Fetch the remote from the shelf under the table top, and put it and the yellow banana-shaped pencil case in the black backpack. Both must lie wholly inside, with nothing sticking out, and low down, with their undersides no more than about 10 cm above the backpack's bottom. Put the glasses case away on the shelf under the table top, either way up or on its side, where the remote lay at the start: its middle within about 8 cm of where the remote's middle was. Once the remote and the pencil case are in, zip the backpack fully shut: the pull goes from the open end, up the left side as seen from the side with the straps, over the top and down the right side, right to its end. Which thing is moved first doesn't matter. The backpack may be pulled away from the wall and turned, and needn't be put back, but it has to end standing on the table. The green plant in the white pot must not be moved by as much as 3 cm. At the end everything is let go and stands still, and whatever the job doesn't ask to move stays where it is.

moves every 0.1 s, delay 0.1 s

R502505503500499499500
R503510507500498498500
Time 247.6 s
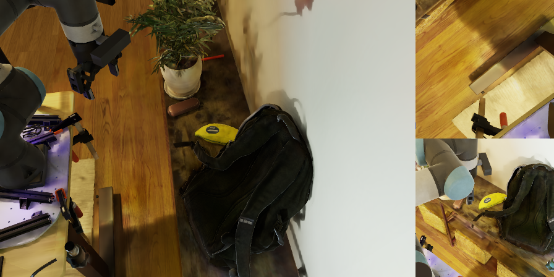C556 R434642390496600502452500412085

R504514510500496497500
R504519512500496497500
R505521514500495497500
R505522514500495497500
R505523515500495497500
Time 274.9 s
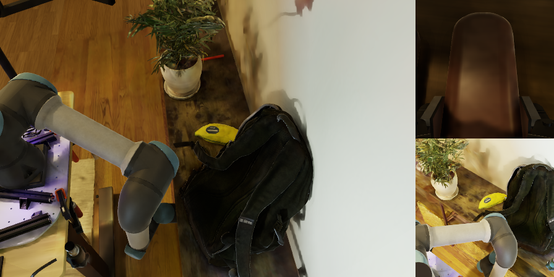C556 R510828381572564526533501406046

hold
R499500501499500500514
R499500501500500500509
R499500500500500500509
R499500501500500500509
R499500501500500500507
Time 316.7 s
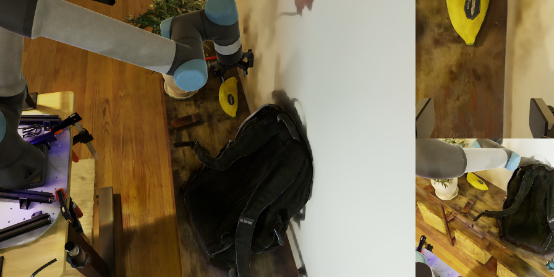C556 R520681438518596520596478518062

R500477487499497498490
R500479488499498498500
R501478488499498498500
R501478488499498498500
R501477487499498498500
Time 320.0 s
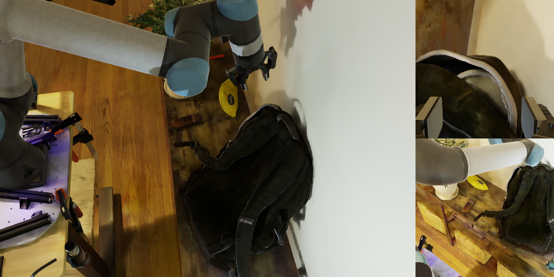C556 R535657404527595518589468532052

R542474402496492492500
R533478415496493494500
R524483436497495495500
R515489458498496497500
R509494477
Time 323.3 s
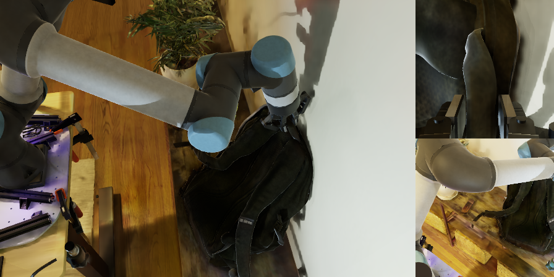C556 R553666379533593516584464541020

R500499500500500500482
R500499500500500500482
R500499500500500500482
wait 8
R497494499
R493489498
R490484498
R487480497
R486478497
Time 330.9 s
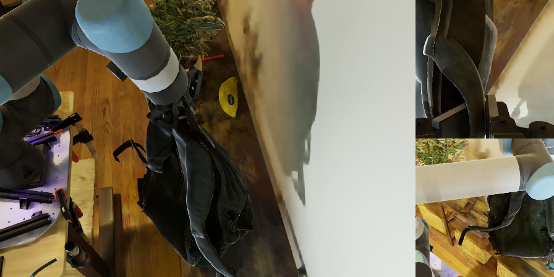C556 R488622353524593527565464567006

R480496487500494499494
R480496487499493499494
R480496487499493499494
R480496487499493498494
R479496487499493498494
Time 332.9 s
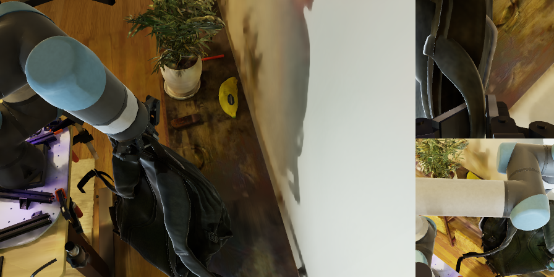C556 R471632344518593532549463579006

R508513510
R510510512
R512508515
R514507517
R514507518
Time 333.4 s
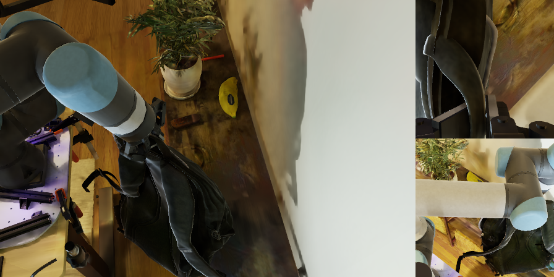C556 R473636347518593532549464579006

R515507519
R513506516
R513506516
R513505516
R513505518
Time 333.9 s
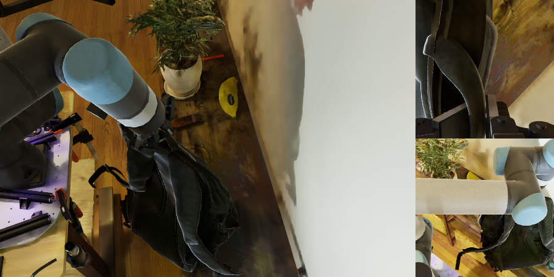C556 R476638352518593532549464579005

R514506519
R514506519
R515506520
R513506516
R512506516
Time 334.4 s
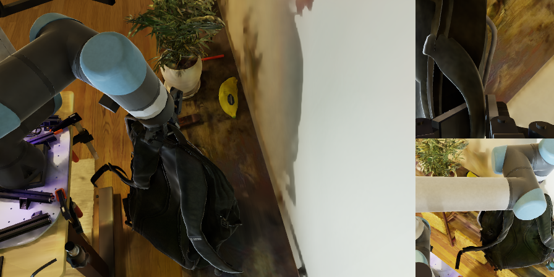C556 R481640358518593532549464579005

R512507516
R513508517
R513509518
R514509519
R514510519
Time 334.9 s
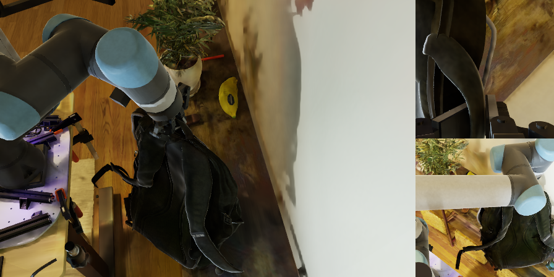C556 R484642363518593532549463579005

R512508516
R511509516
R511509516
R512510516
R513511517
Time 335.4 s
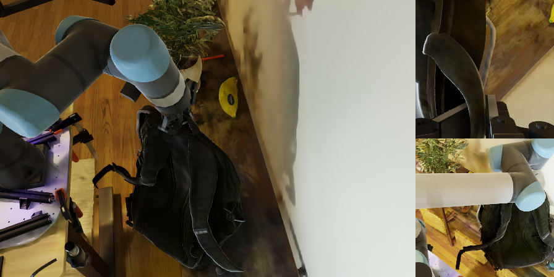C556 R487645368518593532549463579005

R513512518
R513512518
R511510515
R511511515
R511511515
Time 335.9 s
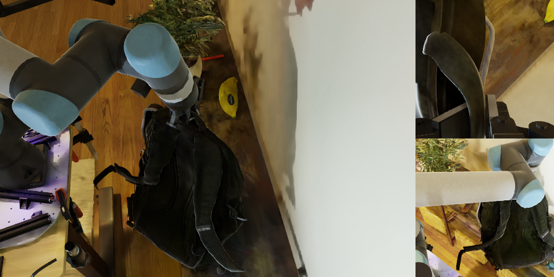C556 R491648373518593532549463579005

R512512515
R512513516
R512513516
R512514517
R510512514
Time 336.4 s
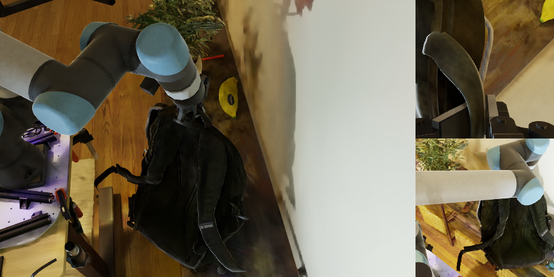C556 R494651378518593532549463579005

R510512514
R510513514
R511514514
R511515515
R511515515
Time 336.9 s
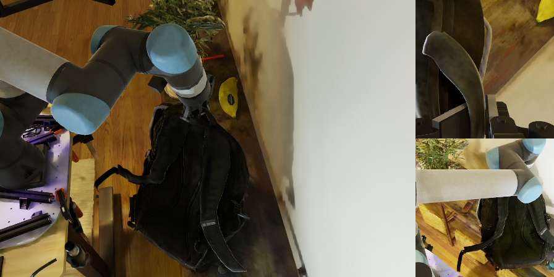C556 R497655383518593532549463579005

R511514514
R510513513
R508510510
R507509509
R506508508
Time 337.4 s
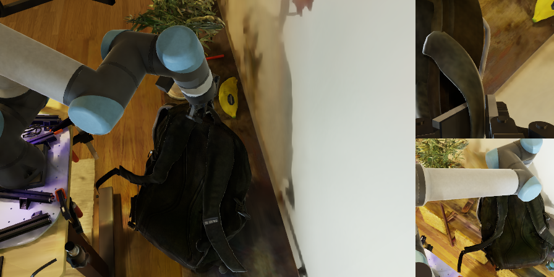C556 R500659387518593532549463579005

R506508508
R506508508
R506508507
R506507507
R506507506
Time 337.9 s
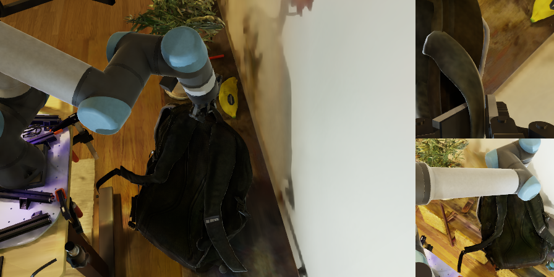C556 R501661389518593532549463579005

R505506505
R505505505
R504505504
R504504504
R504504503
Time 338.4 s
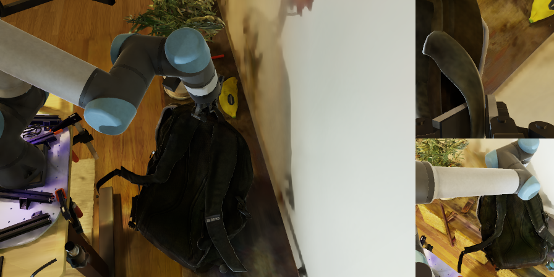C556 R502663391518593532549463579005

R504503503
R504503503
R503502502
R503502502
R503502502
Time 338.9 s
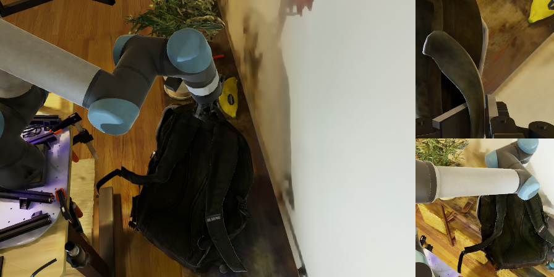C556 R503664392518593532549463579005

R504502502
R504502502
R504502502
R504502502
R504501502
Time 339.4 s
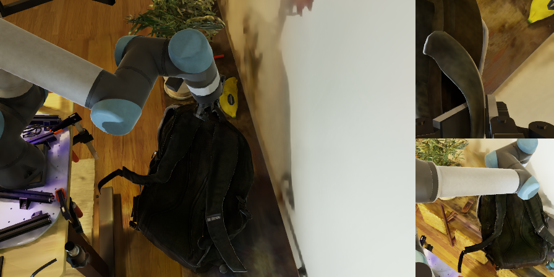C556 R504665393518593532549463579005

R504501502
R503500501
R503500500
R503499500
R503499499
R502499499
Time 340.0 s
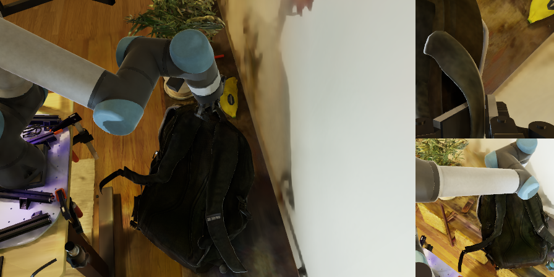C556 R504666394518593532549463579005

R502498499
R501498499
hold
hold
R501499500500500499537
R500499500500500499537
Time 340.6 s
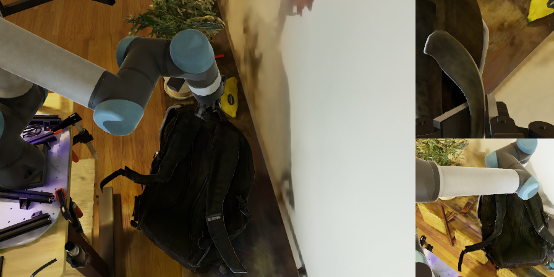C556 R504666393518593532549463579005

R500499500500500499537
R500499500500500500537
R499500501500500500527
R498501501500500501511
R498501501
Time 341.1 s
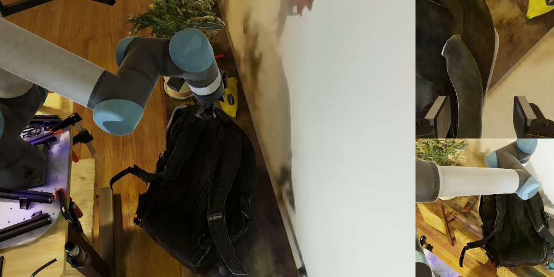C556 R505665393519593532548463579042

R498502501
R499502501
R499501500
hold
hold
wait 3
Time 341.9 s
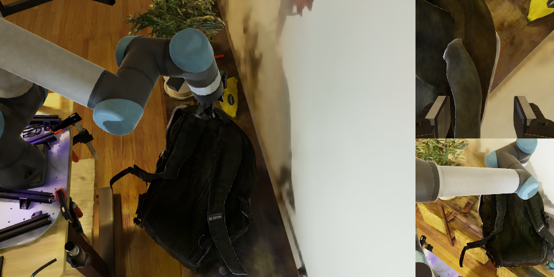C556 R504665393518593532549463579042

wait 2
R498483494
R492452483
R488436478
R489442481
R491457487
R494475493
R497486496
